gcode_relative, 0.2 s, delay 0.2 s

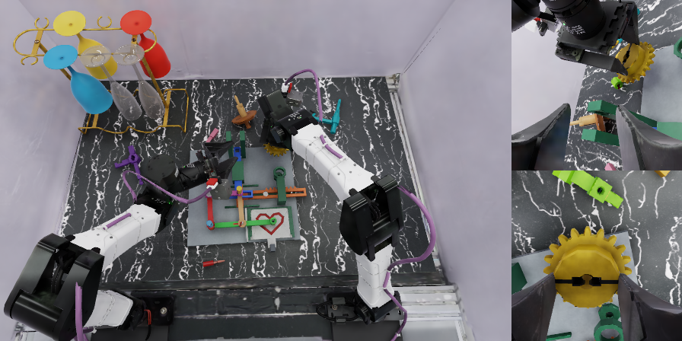R 469 -92 90, 52 -7 -85, -22 -97 -6, 56. L 382 41 189, 41 -91 -7, -59 -21 -78, 44. Camera 73 -3 839, 37 -2 -93, -2 -100 1

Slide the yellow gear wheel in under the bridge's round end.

T1 G91 G1 X-2.0 Y-0.1 Z-6.0 A-0.2 B0.5 C0.0 S14.8
T2 G91 G1 X0.1 Y0.1 Z-1.4 A0.5 B-0.4 C-0.9 S44.4
